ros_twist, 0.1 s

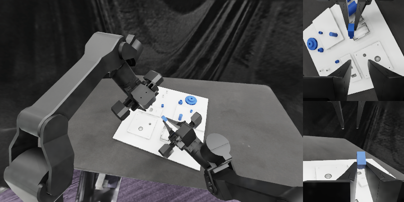R 383 4 133, 70 71 -5, 70 -66 27, 9. L 409 79 188, 6 -38 -92, -71 63 -31, 26. Camera 131 31 555, 63 7 -77, 10 -99 -1

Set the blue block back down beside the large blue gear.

right_twist: {linear: {x: 0.126, y: -0.162, z: -0.021}, angular: {x: 0.04, y: 0.73, z: -0.82}}
right_gripper: {position: 0.000}
left_twist: {linear: {x: 0.010, y: 0.073, z: 0.000}, angular: {x: -0.01, y: 0.06, z: 0.89}}
left_gripper: {position: 0.045}
